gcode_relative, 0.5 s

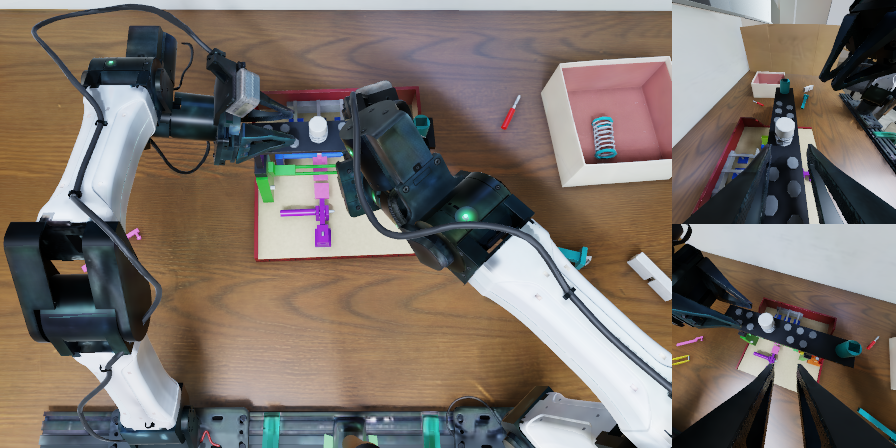R 325 -11 276, 65 24 -72, 35 -94 0, 24. L 384 91 240, 4 -96 -27, -100 -6 6, 36. Camera 24 27 900, 32 0 -95, 0 -100 0

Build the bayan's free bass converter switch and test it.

T1 G91 G1 X0.0 Y0.0 Z0.0 A0.0 B0.0 C0.0 S23.7
T2 G91 G1 X-0.9 Y8.8 Z2.0 A-0.1 B0.1 C-0.2 S37.1
